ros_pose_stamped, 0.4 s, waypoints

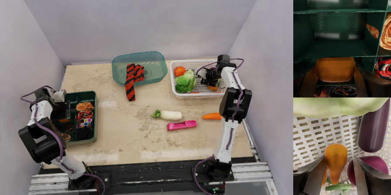R 546 -395 46, 40 30 -87, 92 -18 36, 52. L 330 468 58, 34 1 -94, 5 -100 1, 61. Camera -97 18 961, 51 -2 -86, -5 -100 -1
right_pose: {position: {x: 0.5463, y: -0.3955, z: 0.0460}, orientation: {x: 0.725, y: 0.639, z: 0.256, w: 0.019}}
right_gripper: {position: 0.0521}
left_pose: {position: {x: 0.3303, y: 0.4676, z: 0.0581}, orientation: {x: -0.985, y: -0.026, z: -0.173, w: 0.002}}
left_gripper: {position: 0.0613}

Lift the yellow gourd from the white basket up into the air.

right_pose: {position: {x: 0.5439, y: -0.3902, z: 0.0352}, orientation: {x: 0.729, y: 0.636, z: 0.252, w: 0.014}}
right_gripper: {position: 0.0507}
left_pose: {position: {x: 0.3298, y: 0.4646, z: 0.0530}, orientation: {x: -0.985, y: -0.027, z: -0.169, w: -0.002}}
left_gripper: {position: 0.0476}
